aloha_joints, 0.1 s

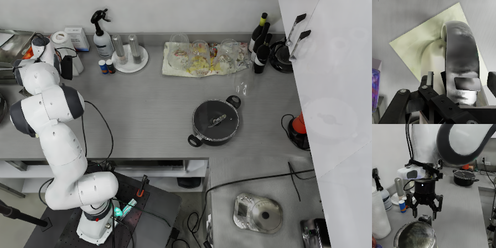R joints 34 24 11 -108 8 134 -81, 439 472 206, -10 17 -98, -87 -50 0, 71. Camera -122 -452 1474, 42 16 -89, 35 -94 0
[0.589, 0.420, 0.192, -1.877, 0.138, 2.335, -1.419, 0.81]

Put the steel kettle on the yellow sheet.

[0.526, 0.303, 0.183, -1.884, 0.163, 2.218, -1.482, 0.80]
